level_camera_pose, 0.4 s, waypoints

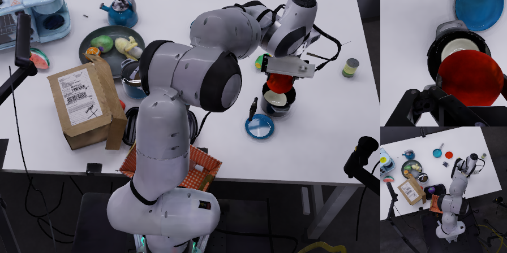R 289 1147 871, -1 100 0, -98 -1 19, 74. Camera 1293, 0 86 52, 100 0 0
R572787468499600500402499519074

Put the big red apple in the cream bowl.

R572799467499600500402500519034
